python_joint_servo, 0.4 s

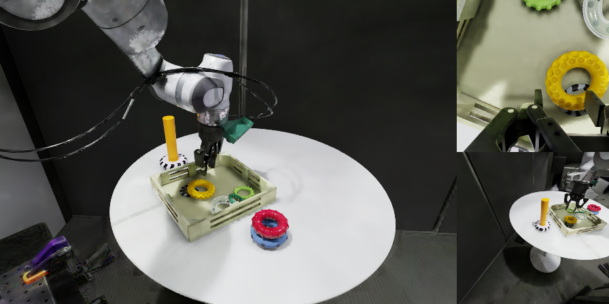R joints -19 38 26 -104 -13 134 -97, 627 70 82, -7 9 -99, -94 -35 3, 50. Camera 187 -489 531, 60 64 -48, 72 -69 0
arm.servo_j([-0.339, 0.655, 0.461, -1.819, -0.233, 2.344, -1.693])
arm.gripper.move(0.050)

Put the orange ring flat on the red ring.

arm.servo_j([-0.317, 0.723, 0.434, -1.830, -0.253, 2.438, -1.685])
